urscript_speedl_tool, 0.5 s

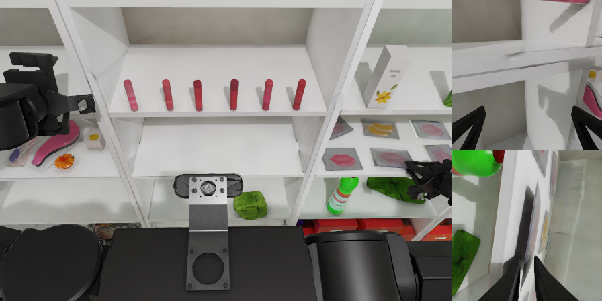R 535 696 537, -39 39 84, -14 -92 36, 15. L -317 377 476, 1 36 93, -2 93 -36, 99. Camera 715, 1 76 65, 100 -1 0

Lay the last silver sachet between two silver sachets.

speedl(in_tool([-0.002, -0.025, -0.050, 0.29, 0.00, 0.00]), a=5) # right
rq_move(200) # right
speedl(in_tool([0.000, 0.000, 0.000, 0.00, 0.00, 0.00]), a=5) # left
rq_move(2) # left
